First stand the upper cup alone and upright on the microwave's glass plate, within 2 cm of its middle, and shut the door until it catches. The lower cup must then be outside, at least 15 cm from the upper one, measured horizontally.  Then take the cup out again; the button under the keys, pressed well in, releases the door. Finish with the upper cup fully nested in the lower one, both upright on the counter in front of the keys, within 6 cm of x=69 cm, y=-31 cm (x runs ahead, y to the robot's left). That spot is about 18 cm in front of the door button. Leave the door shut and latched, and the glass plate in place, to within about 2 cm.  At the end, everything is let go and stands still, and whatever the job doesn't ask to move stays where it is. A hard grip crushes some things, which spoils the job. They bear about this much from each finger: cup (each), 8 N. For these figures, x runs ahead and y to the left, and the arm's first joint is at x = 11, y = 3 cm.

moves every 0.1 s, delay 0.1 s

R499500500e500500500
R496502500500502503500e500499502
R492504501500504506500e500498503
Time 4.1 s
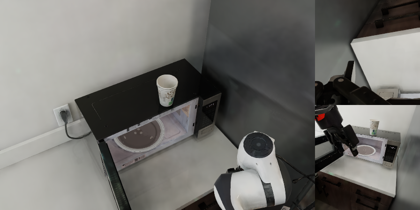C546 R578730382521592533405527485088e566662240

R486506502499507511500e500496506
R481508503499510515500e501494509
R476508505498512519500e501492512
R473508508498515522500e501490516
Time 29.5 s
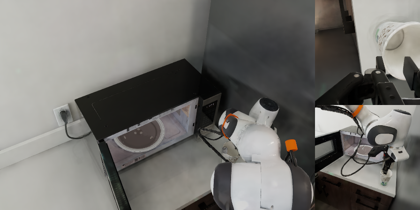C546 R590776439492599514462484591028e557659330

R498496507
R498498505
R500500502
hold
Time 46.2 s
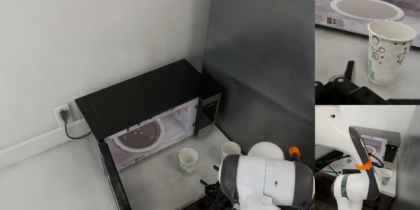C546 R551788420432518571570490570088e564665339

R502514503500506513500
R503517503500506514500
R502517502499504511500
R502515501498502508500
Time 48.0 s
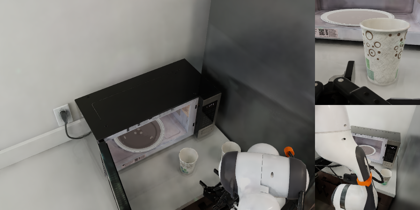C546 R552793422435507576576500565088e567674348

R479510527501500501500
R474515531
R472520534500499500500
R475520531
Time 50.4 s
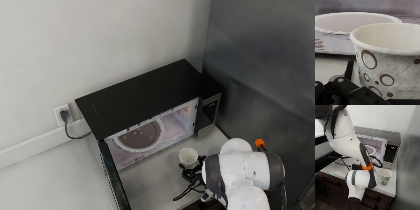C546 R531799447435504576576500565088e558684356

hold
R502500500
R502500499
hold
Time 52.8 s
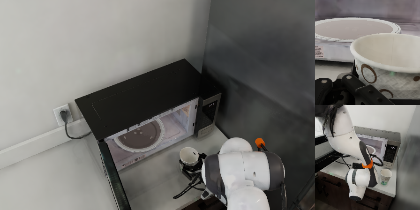C546 R531793449435501576576500565076e558682354

R471433502501491501500
R461450504500490501500
R456467505500491500500
R456482507499492499500
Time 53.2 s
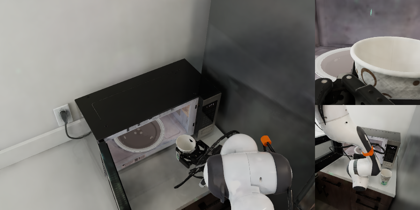C546 R524775452430494571571500570076e557674348

R467493506499494499500
R474497510498496498500
R480500513498498498500
R482502515498499498500
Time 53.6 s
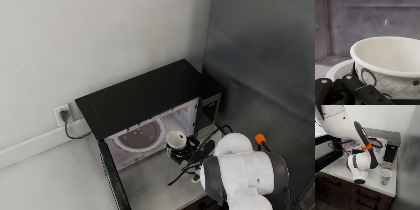C546 R514770454426493567567500574076e554673347

R483503515
R485505514
R487505513
R488505512
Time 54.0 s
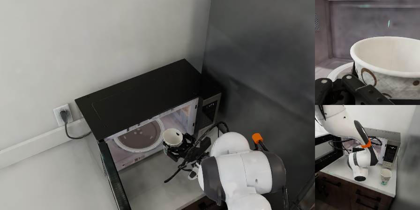C546 R510770456426493566567500575076e553673347

R489504512
R488504512
R489503511
R491503509
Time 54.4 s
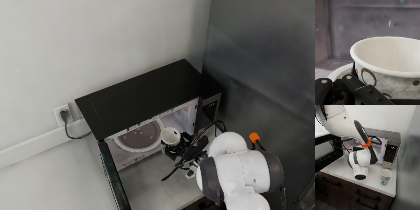C546 R508770458426493566567500575076e552674348

R494504508
R496504506
R497504506
R497504505
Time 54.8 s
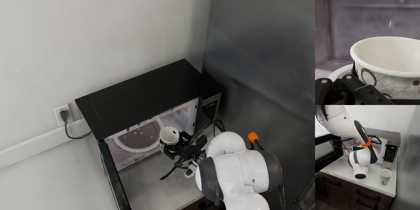C546 R507770459426493566567500575076e552675348

R497503506
R496502505
R497501503
R498501501
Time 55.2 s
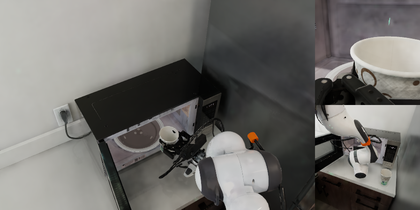C546 R506771460426495567567500574076e552675348

hold
hold
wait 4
R490500510
R479501520
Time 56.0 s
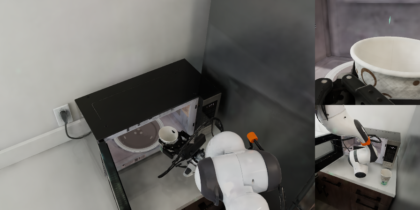C546 R506771460426495567567500574076e551675349

R468503529
R472504524
R471505526
R471506529
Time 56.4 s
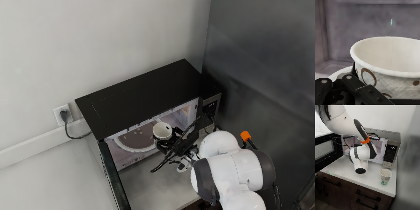C546 R499771466426495567567500574076e548678350

R469506534
R476505527
R474508528
R473510530
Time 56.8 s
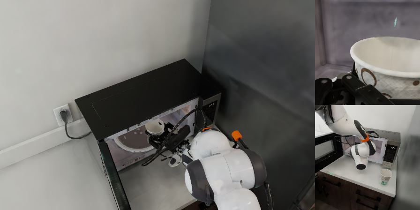C546 R490772474426495567567501574076e545683353

R473511531
R469511533
R469511533
R474510529
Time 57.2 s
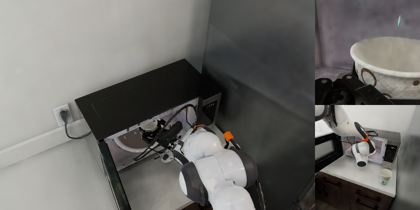C546 R482774481426495567567501574076e541689357

R478507526
R482505524
R485503521
R487502519
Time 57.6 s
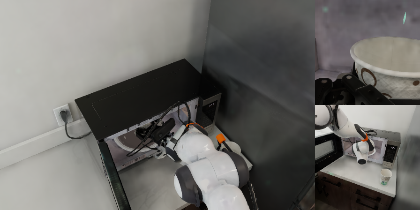C546 R475776488426495567567501574076e538696359

R489502516
R493502512
R495504509
R496506508
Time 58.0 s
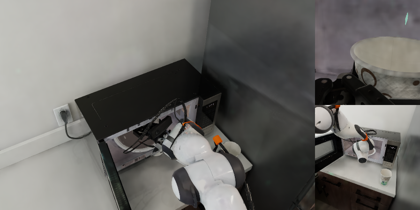C546 R472776491426495567567501574076e537700361

R497508507
R496509507
R497508506
R498506505
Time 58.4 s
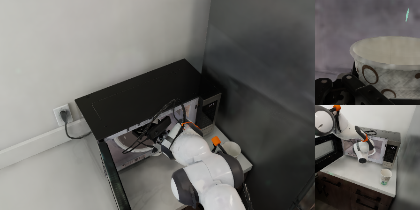C546 R471778492426495567567501574076e536702361

R498503504
R499501504
R499500503
R500499503
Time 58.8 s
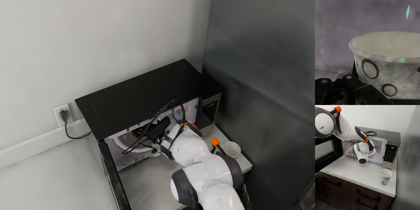C546 R470779493426495567567501574076e536704362

R500500502
hold
hold
hold
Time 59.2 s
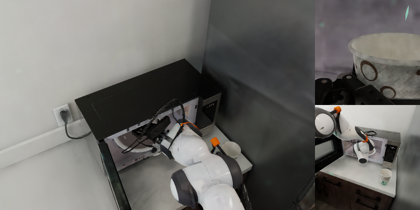C546 R470779493426495567567500574076e536704362

hold
hold
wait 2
R500499500500499500512
R500499500500499500512
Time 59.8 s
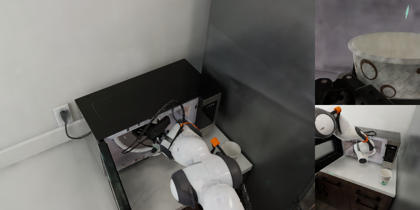C546 R470779493426495567567500574079e536705362

R500500500500499500510
hold
hold
hold
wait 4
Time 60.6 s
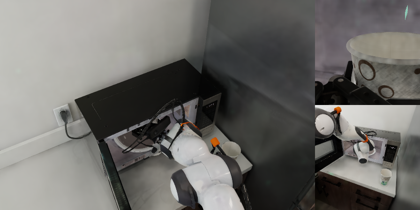C546 R470779494426495567567501574089e536705362

R511499489
R522498479
R532496469
R528493471
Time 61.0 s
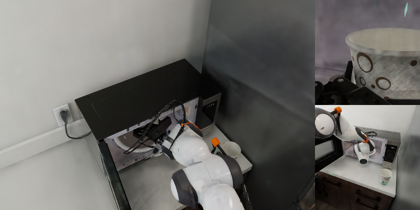C546 R472781492425496566566500575089e537704362

R531489465
R532486460
R535485455
R528486461
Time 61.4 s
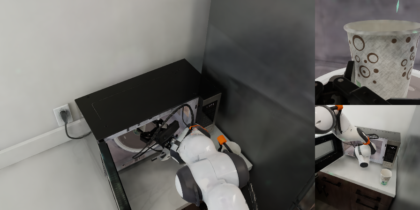C546 R481782487425495566566502575089e540699361

R529485460
R530485457
R534485453
R528485461
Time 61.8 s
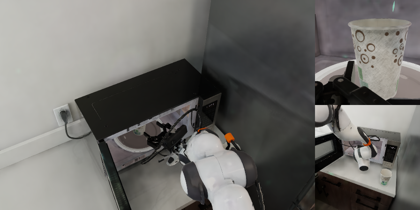C546 R490781479425496566566502575089e544692359

R530484460
R530483458
R534483454
R528483460
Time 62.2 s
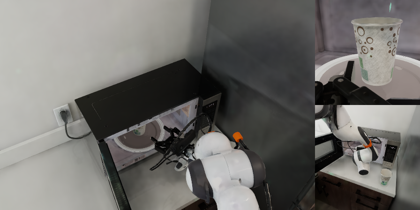C546 R498780472425496566566502575089e547686356

R529481459
R529479457503500498500
R531477453503499497500
R526478460503500498500
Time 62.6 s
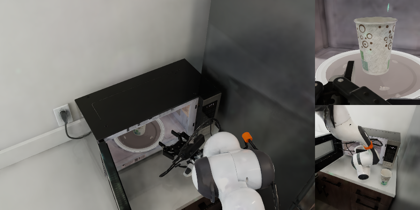C546 R507779463424497565565502576089e551681353

R520467456504496492492
R513457451505492486492
R504448450505489481487
R499443452505488478493
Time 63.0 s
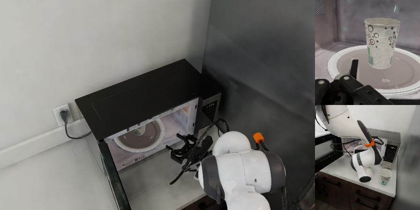C546 R514774454420502560560495580080e554673347

R493442454505488477488
R489445454504488476493
R489448454503488477488
R489451454503487477493
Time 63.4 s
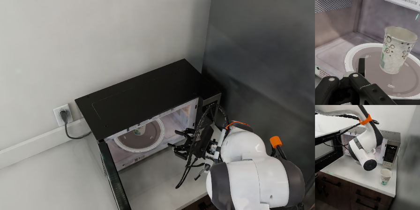C546 R513757445415523547542477588065e556659329

R490453454503487478488
R491455454503487478493
R488458452503487478487
R485461449504487478492
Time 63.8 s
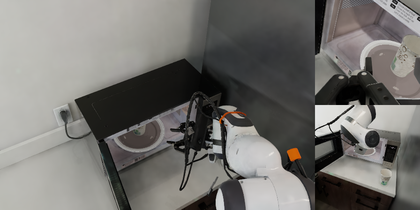C546 R511746437416540536524468591052e558652315

R480468446504487479486
R477474444503488480492
R480482450503490484494
R480489449503491486492
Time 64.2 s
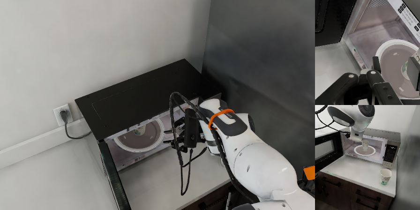C546 R506735426423557527504462592037e561648301

R479494448502491486492
R478496445502491485493
R475496444502491485492
R474495443503491485492
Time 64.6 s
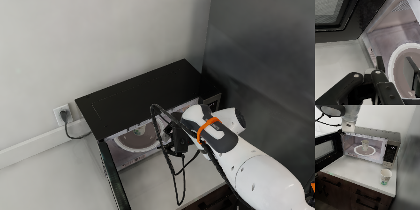C546 R499732415430568521489461592027e562647291

R475495443503491485494
R484498454503493489500
R485498455503493489491
R486500454503492488491
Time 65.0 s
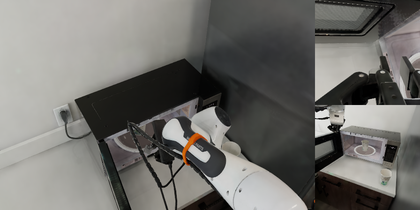C546 R490729402439578516475462589018e563647281

R482500450502491486494
R486501457502493489500
R485501456501493489492
R485502454500492488492
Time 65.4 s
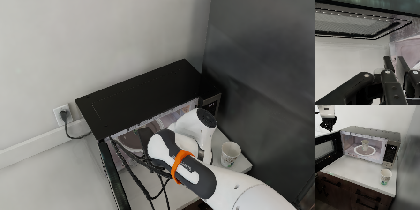C546 R484728393447583515466463586011e563648275

R482502449500491487492
R487502457500492489500
R483502461500494491500
R478504465500495492500
